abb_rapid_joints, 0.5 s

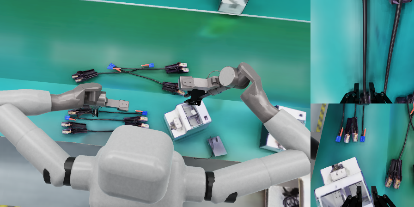R joints 103 68 -103 -113 40 28 66, 340 -150 217, -6 50 -86, 99 12 1, 17. L joints -94 55 126 -120 -28 64 -37, 304 263 18, 3 17 -98, -100 -6 -4, 17. Camera -16 -40 1217, 31 2 -95, 10 -99 1
T_ROB_R: MoveAbsJ [102.8,68.3,-102.8,-113.3,40.4,28.1,66.0], vmax, fine, tool0;
T_ROB_R: g_MoveTo 17.4;
T_ROB_L: MoveAbsJ [-94.0,54.9,126.5,-120.4,-28.0,64.1,-37.0], vmax, fine, tool0;
T_ROB_L: g_MoveTo 17.4;

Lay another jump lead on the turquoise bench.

T_ROB_R: g_MoveTo 17.7;
T_ROB_L: MoveAbsJ [-101.3,53.3,123.5,-120.2,-31.2,63.9,-44.3], vmax, fine, tool0;
T_ROB_L: g_MoveTo 17.6;
